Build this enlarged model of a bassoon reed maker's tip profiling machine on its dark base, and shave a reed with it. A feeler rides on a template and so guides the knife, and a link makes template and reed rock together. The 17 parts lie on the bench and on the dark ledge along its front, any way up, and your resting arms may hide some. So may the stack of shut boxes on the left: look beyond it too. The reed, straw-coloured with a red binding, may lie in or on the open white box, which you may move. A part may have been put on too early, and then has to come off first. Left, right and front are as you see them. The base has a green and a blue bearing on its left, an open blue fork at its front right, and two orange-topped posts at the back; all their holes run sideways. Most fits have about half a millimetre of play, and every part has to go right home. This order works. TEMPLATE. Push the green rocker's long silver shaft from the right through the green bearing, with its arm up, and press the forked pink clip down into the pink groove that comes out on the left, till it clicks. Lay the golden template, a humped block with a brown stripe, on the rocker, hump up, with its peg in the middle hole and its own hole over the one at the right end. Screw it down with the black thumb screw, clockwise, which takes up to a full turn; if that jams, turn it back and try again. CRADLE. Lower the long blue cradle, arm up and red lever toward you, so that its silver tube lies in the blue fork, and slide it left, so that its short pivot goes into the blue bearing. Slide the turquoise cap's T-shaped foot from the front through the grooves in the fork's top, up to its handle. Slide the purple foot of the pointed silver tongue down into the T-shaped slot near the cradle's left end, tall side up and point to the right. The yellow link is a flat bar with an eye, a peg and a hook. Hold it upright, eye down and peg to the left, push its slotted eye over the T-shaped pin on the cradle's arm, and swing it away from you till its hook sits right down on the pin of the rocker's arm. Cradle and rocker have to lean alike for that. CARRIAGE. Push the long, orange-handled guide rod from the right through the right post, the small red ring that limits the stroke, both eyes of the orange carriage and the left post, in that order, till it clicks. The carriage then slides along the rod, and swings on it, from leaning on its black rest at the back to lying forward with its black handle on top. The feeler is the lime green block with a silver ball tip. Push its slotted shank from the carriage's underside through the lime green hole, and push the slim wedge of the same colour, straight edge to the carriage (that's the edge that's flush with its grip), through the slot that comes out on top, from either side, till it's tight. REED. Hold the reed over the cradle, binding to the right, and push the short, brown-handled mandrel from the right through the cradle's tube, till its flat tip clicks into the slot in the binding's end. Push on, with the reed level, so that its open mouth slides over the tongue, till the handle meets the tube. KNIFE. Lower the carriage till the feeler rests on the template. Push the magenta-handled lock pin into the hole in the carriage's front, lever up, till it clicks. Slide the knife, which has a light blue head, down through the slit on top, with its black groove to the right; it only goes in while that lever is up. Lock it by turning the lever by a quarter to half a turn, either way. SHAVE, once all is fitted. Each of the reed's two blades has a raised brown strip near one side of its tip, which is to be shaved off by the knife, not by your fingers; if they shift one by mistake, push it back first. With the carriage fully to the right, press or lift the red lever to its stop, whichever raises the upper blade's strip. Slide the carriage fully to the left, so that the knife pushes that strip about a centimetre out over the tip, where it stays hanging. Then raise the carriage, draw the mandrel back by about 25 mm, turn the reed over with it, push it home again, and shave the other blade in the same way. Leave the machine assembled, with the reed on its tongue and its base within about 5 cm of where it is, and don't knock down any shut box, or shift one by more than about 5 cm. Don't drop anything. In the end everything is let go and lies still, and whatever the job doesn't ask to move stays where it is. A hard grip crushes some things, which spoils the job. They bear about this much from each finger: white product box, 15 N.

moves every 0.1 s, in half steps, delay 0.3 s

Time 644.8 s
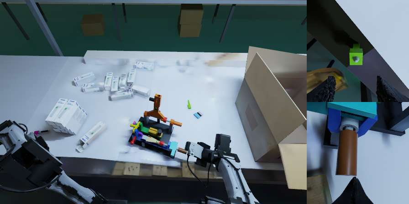C551 R543698328447572545532468589000 L360694322499600499568501573046

R498500502496500502500
hold
R496500500
R496500500496500502500
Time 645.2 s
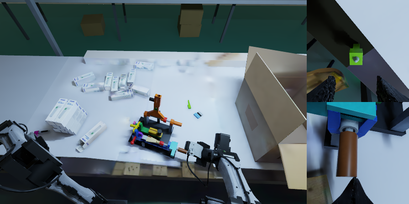C551 R543697328447572544532470590000 L360694322499600499568501573046

R496498500
R494498500
R494498500498498502500
R494498500
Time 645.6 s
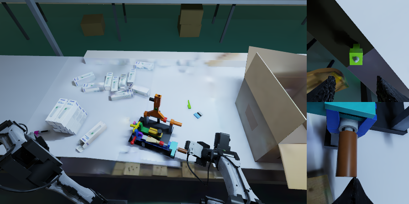C551 R543698328446573543533472590000 L360694322499600499568501573046

R494496502500498504500
R492494500500496506500
R490494500500496506500
R490492500502496506500
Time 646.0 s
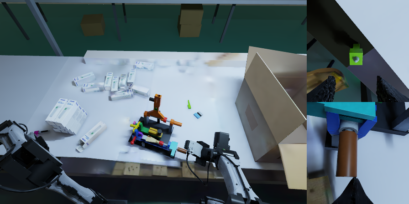C551 R542698328446573542533473590000 L360694322499600499568501573046

R490492500502496506500
R490494500502496506500
R490494500502496506500
R490492500502496506500
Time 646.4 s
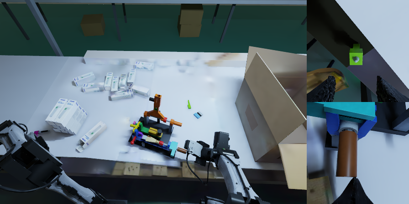C551 R542698328446573541533473591000 L360694322499600499568501573046

R490494500502496506500
R490494500502496506500
R492494500
R498496500
R498496500
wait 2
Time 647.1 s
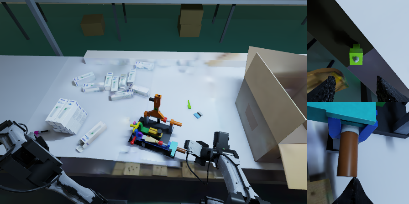C551 R541697328444572541532474591000 L360694322499600499568501573046

hold
R512498495
R524498491
R531482486
R537468482
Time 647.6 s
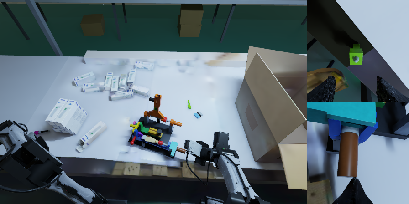C551 R541697328444572541532474591000 L360694322499600499568501573046

R546454502488510495514
R551450522478518493507
R552466544470526493508
R553492551464534492500
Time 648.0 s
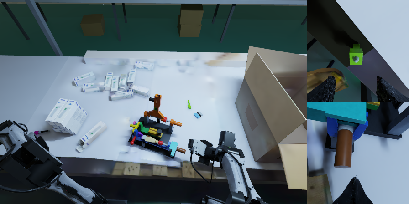C551 R545692328442569542533472590001 L360694322499600499568501573046

R548514538461536490500
R548520544463540488507
R549518556465542486507
R545518558469540485500
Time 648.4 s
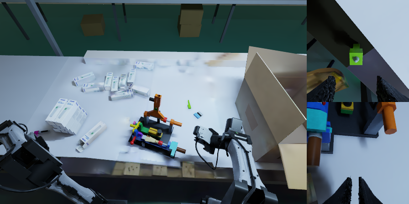C551 R551683338445572543540478589011 L360694322499600499568501573046

R547522564469542485508
R547524568471546485508
R545524566475544485500
R543526570477546485507
